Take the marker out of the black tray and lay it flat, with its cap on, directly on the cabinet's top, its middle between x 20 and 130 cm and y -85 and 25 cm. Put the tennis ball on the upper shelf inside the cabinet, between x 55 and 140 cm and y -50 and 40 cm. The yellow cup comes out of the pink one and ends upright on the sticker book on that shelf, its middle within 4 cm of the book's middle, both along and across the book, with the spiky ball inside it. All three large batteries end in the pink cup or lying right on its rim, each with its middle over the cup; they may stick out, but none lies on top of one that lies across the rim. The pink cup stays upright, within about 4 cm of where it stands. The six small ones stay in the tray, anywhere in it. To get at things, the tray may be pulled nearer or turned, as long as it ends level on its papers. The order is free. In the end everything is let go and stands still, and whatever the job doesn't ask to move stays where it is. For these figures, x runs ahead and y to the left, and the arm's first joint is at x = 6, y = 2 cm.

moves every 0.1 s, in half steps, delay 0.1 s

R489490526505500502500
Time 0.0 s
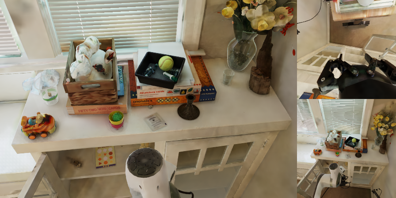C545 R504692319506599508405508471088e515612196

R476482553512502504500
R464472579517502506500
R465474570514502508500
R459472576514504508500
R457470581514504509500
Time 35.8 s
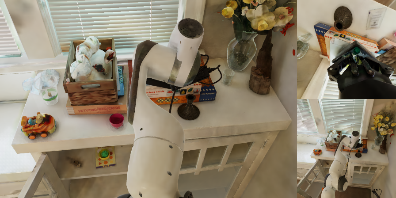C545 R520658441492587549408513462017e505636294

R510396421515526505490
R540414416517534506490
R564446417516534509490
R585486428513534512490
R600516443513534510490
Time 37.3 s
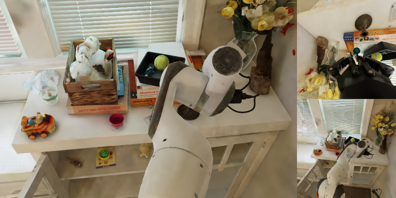C545 R557648428513570570401510508017e505616273

R557534493513520506490
R552544501511520506490
R546554512511518506490
R547568520513520506490
R540556519512516504490
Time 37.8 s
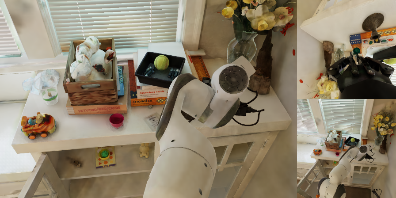C545 R568657428519567572402506520017e506617275

R542560520512516502490
R543560522512514502490
R547566522512516502490
R540552519511512500490
R537556518508510499490
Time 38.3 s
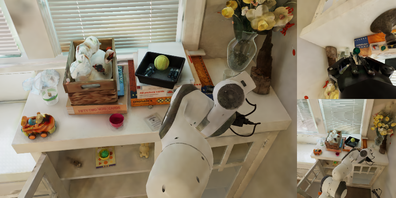C545 R575670431524563574405502530017e507622282

R533558517510508498490
R531558518510508498490
R526544516507506497490
R520538512505504496490
R511530511505502496490
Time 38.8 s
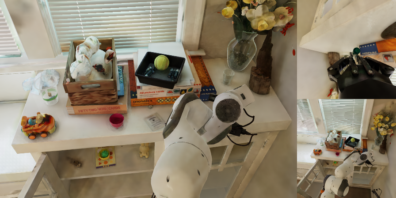C545 R580683433528561574406500535017e509627287

R506524510505500496490
R506516509
R507512508
R507508506
R507506506
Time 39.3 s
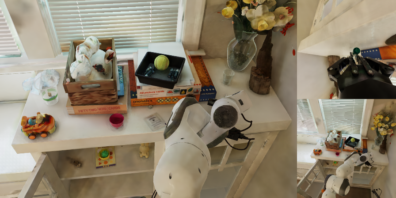C545 R581690433528561574407500536017e510630289

R504504505
R504504505
R504506505
R504504505
R506502504
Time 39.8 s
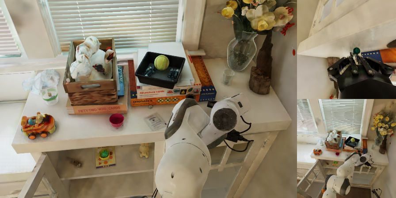C545 R581693434528561574407499536017e511630290

R506498504
R506494504
R503492503
R503492503
R503492503
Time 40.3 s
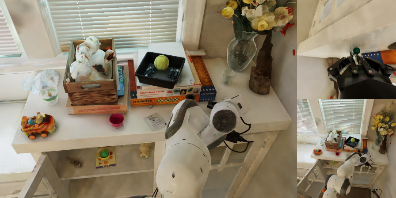C545 R581694434529560574407500536017e511631290

R501494504
R501496504
hold
hold
hold
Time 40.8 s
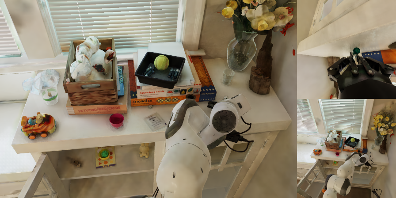C545 R581693434529559575407501536017e511631290

R500500500500500500516
R500500500500500500516
R500500500500500500516
R500500500500500500509
hold
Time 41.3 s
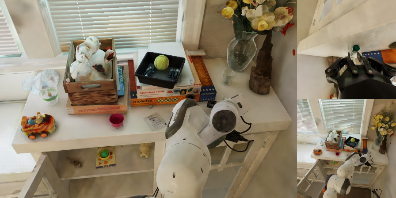C545 R581693434529559575407501536033e511631290

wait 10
R496468491
R493434483
R473400476498496501507
R452376470496490500507
R424370465493486503515
R409374459489482504510
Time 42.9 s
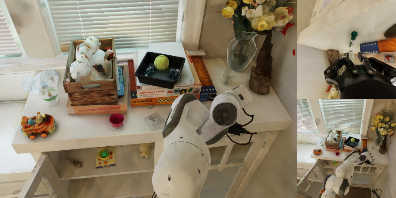C545 R579679435529556577406504533042e509627287

R402384453486482503517
R402390448486482503510
R401396451486482501517
R402402453484482502510
R406426468484484502514
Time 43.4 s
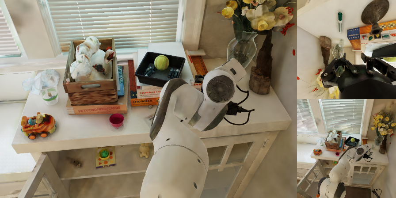C545 R561653433520558579402508519067e505618276

R414446484486486503506
R423462500487490501505
R449484501487496501500
R449498513489496500500
R446508528489498500500
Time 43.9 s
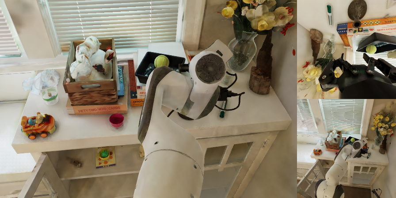C545 R545641433511560579401509507078e504615272

R438512544488496498500
R453514538491498499500
R451514545491500499500
R452516547491500499500
R447514551491498499500
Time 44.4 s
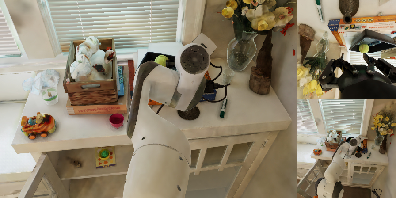C545 R533641440507562578401511501078e501618276

R459512544491500499500
R464512540492500501500
R473510534492502501500
R476508531494502502500
R479506528494504502500
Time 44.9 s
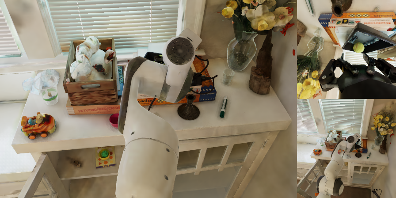C545 R523643448505563577401513496078e499624283

R481508523494504502500
R486508518494504502500
R489508515493504503500
R492506512493504505500
R492506512493504505500
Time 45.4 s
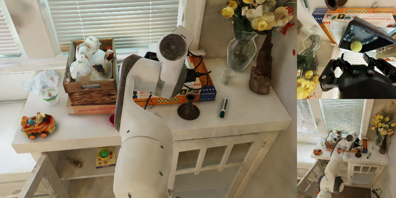C545 R519643452504564577401514494078e498628288

R491506510495504504500
R494506507495504504500
R497508503495506504500
R500508500495506504500
R503506497493506505500
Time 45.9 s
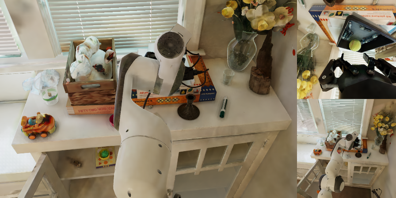C545 R517643454504564577401514493078e499630290

R505506496493506505500
R505506496493506505500
R506504498495506504500
R504504499
R502504499
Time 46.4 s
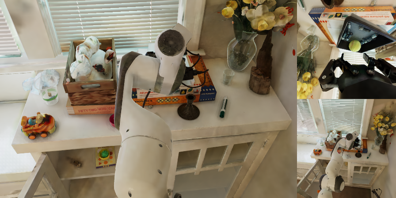C545 R517644453503566575401511494078e499631290

hold
hold
R504500499
R504498499
R506498498
R504500499
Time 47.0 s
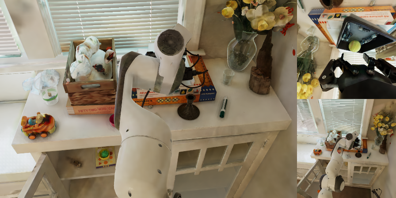C545 R517644454503566575401511495078e499631291

hold
hold
hold
hold
R489522517501500502500
R483542533501502504500
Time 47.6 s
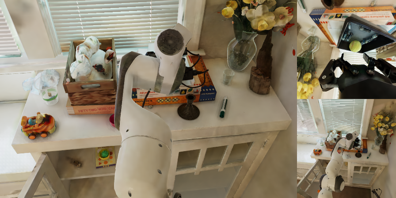C545 R517644454504566575401512495078e499632291

R476556544500502506500
R478546543502502506500
R485538543504500505500
R490528540505500507500
R495522536507500506500
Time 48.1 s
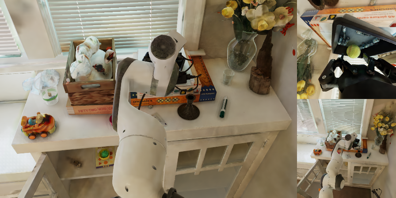C545 R514654458506568573401511497078e498637296

R495516532505498507500
R495514530505498507500
R495510526506496509500
R494510524506496509500
R495510521505496507500
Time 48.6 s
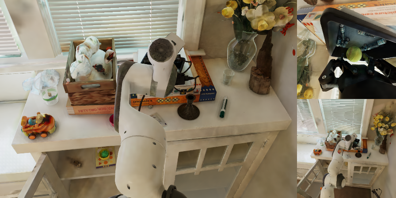C545 R514658463506567574401511498078e499643300

R495508519505496507500
R493508520505496507500
R493504516504496509500
R494500513504498509500
R495496509504498509500
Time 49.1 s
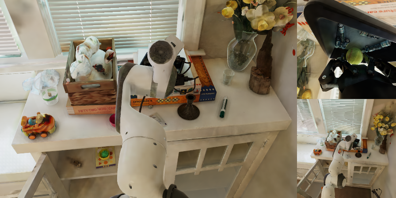C545 R514661465506567574401512498078e500646301

R494494507503496507500
R493494505503496507500
R495494504503496507500
R497496503502496506500
hold
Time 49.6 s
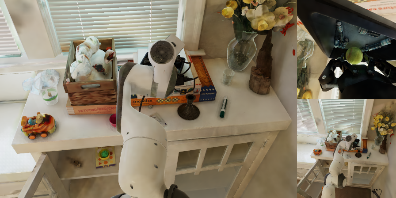C545 R514660465505566575400509498078e500647302

hold
hold
hold
hold
hold
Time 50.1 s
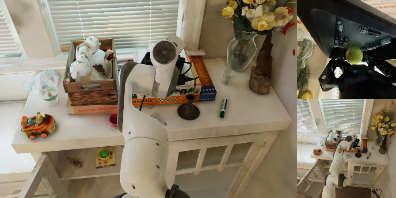C545 R514660466503566575400508497078e501648302

hold
hold
R500500500500500500460
R500500500500500500460
R500500500500500500460
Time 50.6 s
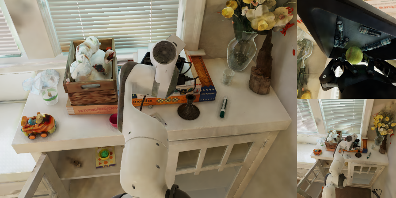C545 R514660466503566575400508496069e501648302

R500500500500500500460
R500500500500500500460
R500500500500500500460
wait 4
R499478487
R499454475
R498420445
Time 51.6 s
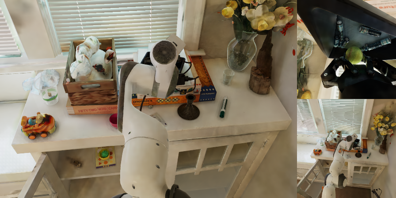C545 R514659466503566575400508496063e501646301

R495394416
R491414390494502502490
R489446373490502502490
R487484363488502503490
R494510391489502500490
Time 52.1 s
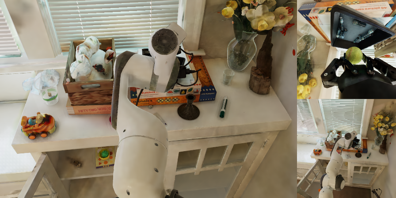C545 R511642456502564577400508496063e498634292

R493528389490502502490
R492536387490502502490
R488536378490502502490
R489528395493502503490
R487524389493504505490
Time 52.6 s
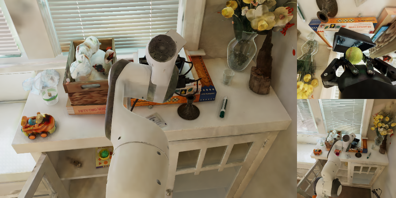C545 R509644441502568573400508495063e497620277

R484524384494504507490
R483526375494504507490
R484522394494504507490
R483522391494502507490
R482524389496502506490
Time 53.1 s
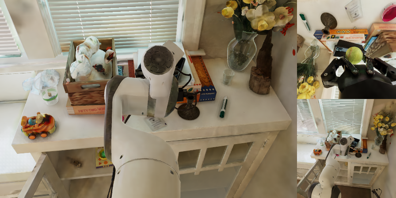C545 R506647426501571570400507495063e500611263

R479526381496502506490
R480522400497502508490
R477526397497500508490
R472528395497500508490
R468534386497500508490
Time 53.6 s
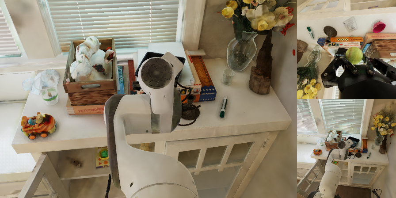C545 R505649412501574567400505495063e507606251

R469528405498500507490
R469536405498498507490
R470544407500498506490
R468556401
R472546418502500506490
